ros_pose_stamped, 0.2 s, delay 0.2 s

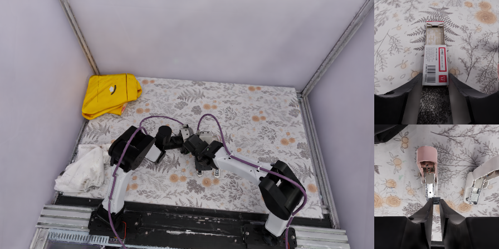R 247 -30 58, 37 4 -93, 12 -99 1, 12. L 378 3 18, 33 -92 -22, -94 -34 -1, 37. Camera -106 25 987, 52 3 -86, 8 -100 2
right_pose: {position: {x: 0.2473, y: -0.0301, z: 0.0581}, orientation: {x: -0.980, y: -0.061, z: -0.189, w: 0.007}}
right_gripper: {position: 0.0117}
left_pose: {position: {x: 0.3783, y: 0.0028, z: 0.0178}, orientation: {x: 0.636, y: -0.453, z: 0.513, w: 0.357}}
left_gripper: {position: 0.0370}

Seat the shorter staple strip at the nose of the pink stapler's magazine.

right_pose: {position: {x: 0.2444, y: -0.0228, z: 0.0496}, orientation: {x: -0.981, y: -0.059, z: -0.186, w: 0.008}}
right_gripper: {position: 0.0089}
left_gripper: {position: 0.0346}
